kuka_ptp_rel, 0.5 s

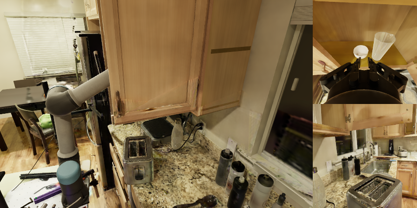R joints -179 -86 61 -120 -94 1, 646 127 666, 81 -6 -58, -5 -100 3, 24. Camera 127 -846 919, 39 82 -42, 90 -43 0

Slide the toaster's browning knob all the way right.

PTP_REL {A1 5.61, A2 -12.09, A3 17.45, A4 1.66, A5 -2.45, A6 3.85}
GRIP(24.2)
